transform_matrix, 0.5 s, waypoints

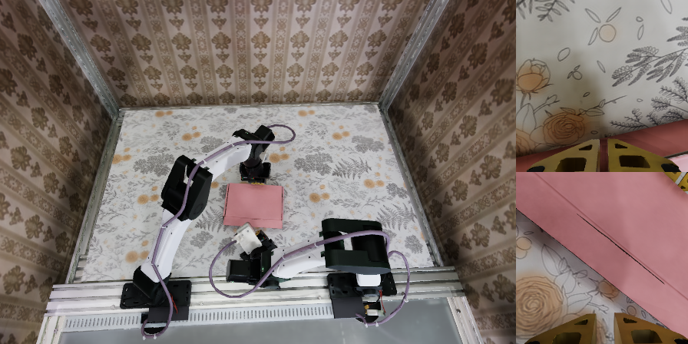R 160 6 34, 82 8 -56, 38 -82 44, 8. L 359 -16 31, -3 -21 -98, -18 -96 21, 0. Camera -146 25 935, 52 -3 -86, -5 -100 1
right matrix: 0.421 0.379 0.824 0.160 0.571 -0.816 0.083 0.006 0.704 0.436 -0.560 0.034; gripper: 0.008
left matrix: 0.984 -0.179 -0.026 0.359 -0.180 -0.961 -0.207 -0.016 0.012 0.209 -0.978 0.031; gripper: 0.000

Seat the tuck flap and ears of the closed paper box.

right matrix: 0.297 0.538 0.789 0.160 0.870 -0.493 0.008 0.009 0.394 0.684 -0.614 0.050; gripper: 0.016
left matrix: 0.984 -0.178 -0.027 0.358 -0.180 -0.962 -0.207 -0.016 0.011 0.209 -0.978 0.031
